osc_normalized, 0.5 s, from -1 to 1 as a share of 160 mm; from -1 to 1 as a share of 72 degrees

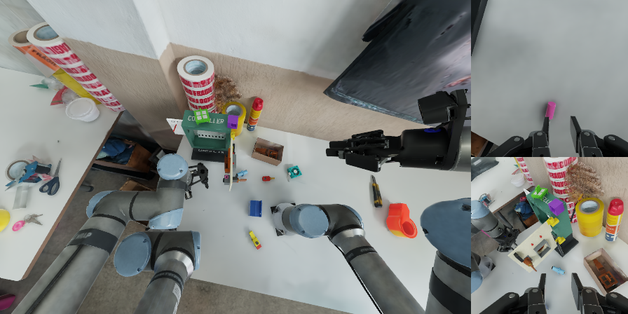R 183 -293 454, 41 58 -70, 61 -75 -26, 33. L 217 163 78, 1 10 -99, -98 -22 -3, 29. Camera 69 6 762, 37 -13 -92, -15 -99 7

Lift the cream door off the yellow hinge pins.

[0.000, 0.000, 0.000, 0.000, 0.000, 0.000, 0.22, 0.024, -0.022, 0.037, -0.001, 0.002, 0.018, 0.34]
